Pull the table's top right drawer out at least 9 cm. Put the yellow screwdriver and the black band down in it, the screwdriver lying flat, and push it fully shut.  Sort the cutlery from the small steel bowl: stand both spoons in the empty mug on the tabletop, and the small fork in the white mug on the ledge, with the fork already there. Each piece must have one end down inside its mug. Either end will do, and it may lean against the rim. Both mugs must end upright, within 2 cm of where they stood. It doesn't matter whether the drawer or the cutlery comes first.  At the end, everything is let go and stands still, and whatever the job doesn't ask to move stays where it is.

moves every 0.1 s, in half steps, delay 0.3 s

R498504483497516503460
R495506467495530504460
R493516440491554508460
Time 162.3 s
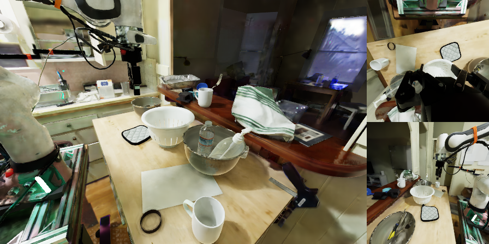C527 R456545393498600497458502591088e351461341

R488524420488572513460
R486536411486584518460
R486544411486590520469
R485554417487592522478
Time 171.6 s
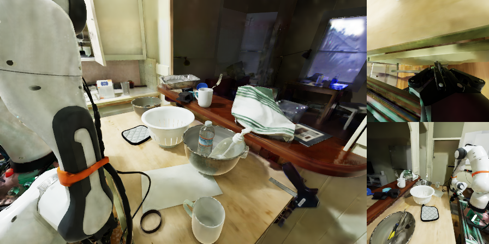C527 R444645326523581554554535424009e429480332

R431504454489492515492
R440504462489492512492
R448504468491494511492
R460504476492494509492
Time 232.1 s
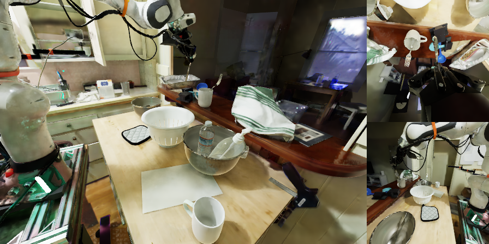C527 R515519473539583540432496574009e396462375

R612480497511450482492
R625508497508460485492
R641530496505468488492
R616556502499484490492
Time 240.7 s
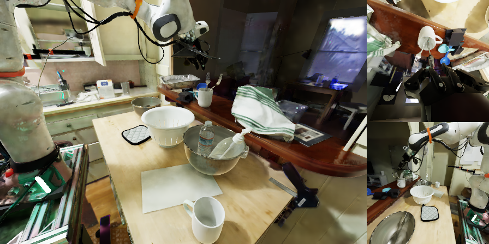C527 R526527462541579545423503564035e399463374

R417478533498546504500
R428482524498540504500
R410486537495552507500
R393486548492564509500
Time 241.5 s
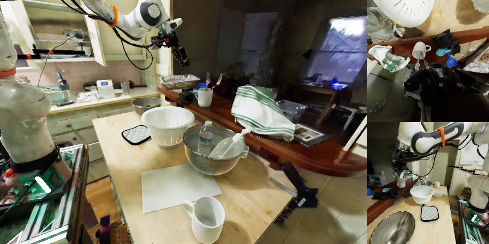C527 R503525471552585512465509593035e392461373

R394546591492582515500
R393560594495582518500
R393574594497582521500
R396582594500582521500
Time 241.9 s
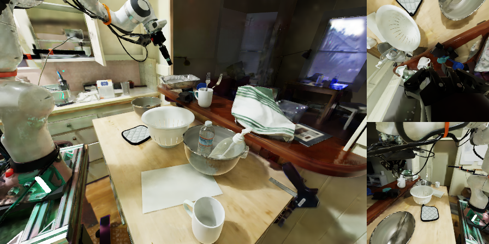C527 R483526479545588486506512599035e390465385

R401596590503580521500
R408604586506580522500
R421616577510580523500
R430624572513580523500
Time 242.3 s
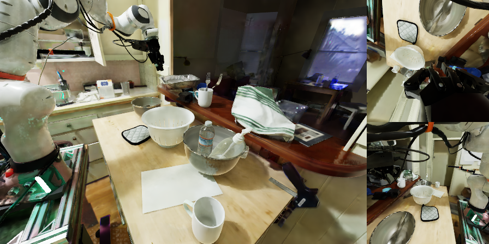C527 R466537489526591468548517586035e391477405

R439638561513570521500
R443650553514562519500
R452640539512538514500
R459628523512520511500
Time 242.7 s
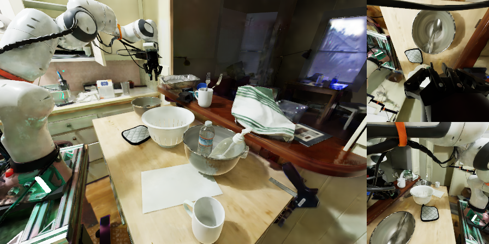C527 R454555497503593464579520558035e396492417

R464596510509508511500
R464570502509504511500
R467538505509502508500
R470516508509502508500
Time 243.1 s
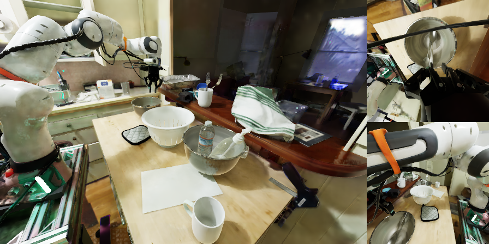C527 R451577500494594466589521541035e397497420

R470500511511502509500
R471492512511500509500
R474492512511500509500
R474494512511500509500
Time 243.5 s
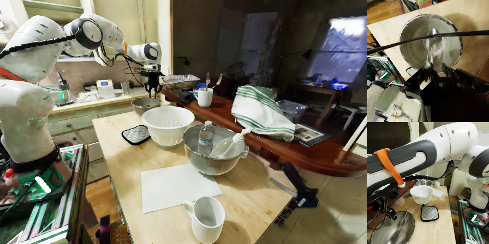C527 R450584499493594466589521540035e396497420

R478496509507500508500
R484498503505498506500
R491500502
hold
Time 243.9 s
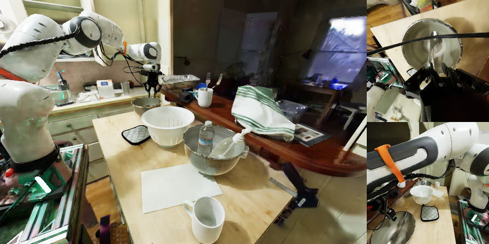C527 R448583500491595469589522540035e396496419

hold
hold
hold
hold
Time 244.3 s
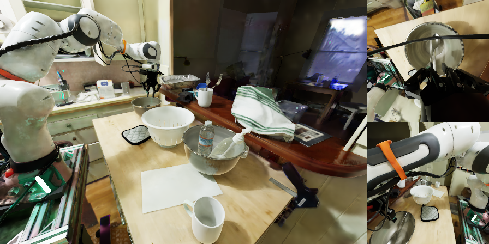C527 R446583501489595471588523541035e395494418

hold
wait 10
R502516499499502498487
R501530492499504498487
R498554486499508498489
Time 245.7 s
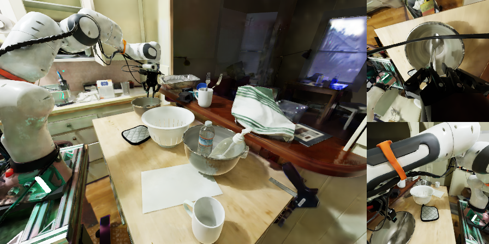C527 R446583501489595471588523541035e395494418

R494572478499510498500
R490576474499510498500
R486572475499508498500
R483558478497506500500
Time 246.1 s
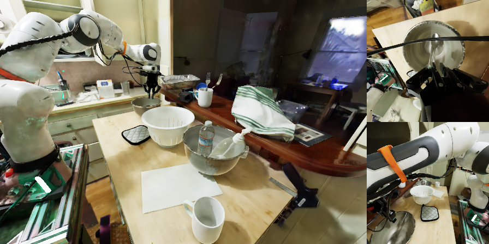C527 R447587500489595471588523541021e395494418

R483546480
R484534485
R485528486
R486520491
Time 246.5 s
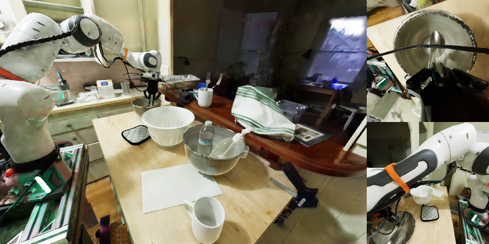C527 R447597497489595471589523539021e395495419

R488512492
R488508495
R488506495
R488506495
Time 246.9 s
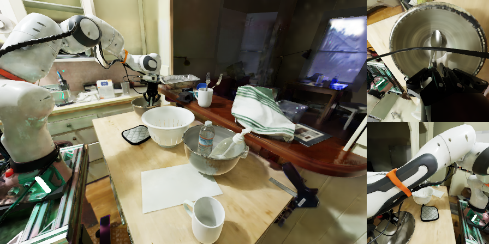C527 R446600496488595470589523539021e395495419

R489506494
R490504495
R493500495
R497498497
R500496497
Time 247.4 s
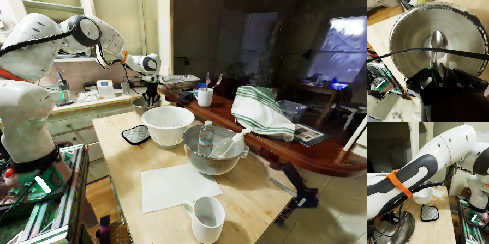C527 R445601496488595470590523538021e395495419

R502494496
R502494496
R500494497
hold
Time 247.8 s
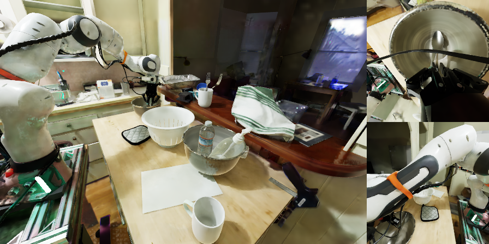C527 R445601496488595470590523537021e394495419

hold
hold
R500502500500500500479
R500504500500500500479
